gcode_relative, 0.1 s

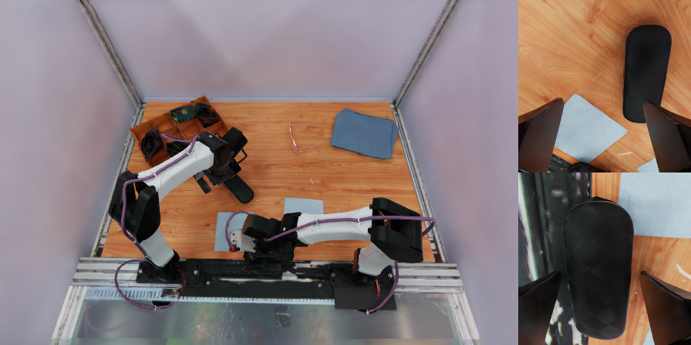R 59 -4 28, -3 41 -91, 100 8 0, 85. L 276 156 109, 30 29 -91, 66 -75 -2, 88. Camera -183 -6 952, 51 3 -86, 2 -100 -2

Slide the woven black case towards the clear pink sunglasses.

T1 G91 G1 X-0.1 Y-0.4 Z-0.1
T2 G91 G1 X0.0 Y0.0 Z0.0 A0.0 B0.0 C0.0 S88.2
